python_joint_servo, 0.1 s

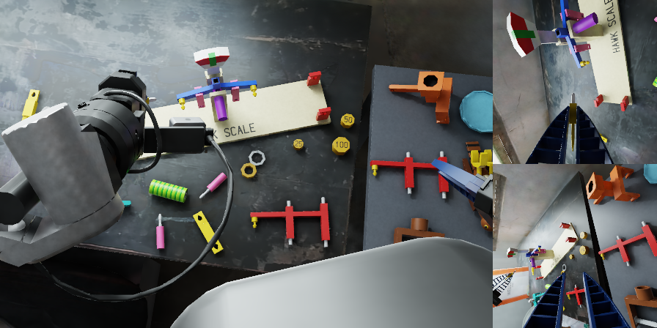R joints 48 -33 -27 -134 88 -44 106, 254 -312 168, 75 35 -57, -34 -53 -78, 24. L joints -59 56 -57 -123 -143 -75 -61, 449 91 188, 58 -19 -79, -75 25 -61, 9. Camera 126 7 869, 28 -7 -96, -23 -97 0
right.servo_j([0.830, -0.583, -0.467, -2.336, 1.539, -0.771, 1.847])
right.gripper.move(0.024)
left.servo_j([-1.022, 0.971, -0.999, -2.141, -2.496, -1.303, -1.064])
left.gripper.move(0.009)

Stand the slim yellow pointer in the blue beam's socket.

left.servo_j([-1.077, 0.944, -1.031, -2.136, -2.486, -1.334, -1.015])
left.gripper.move(0.000)
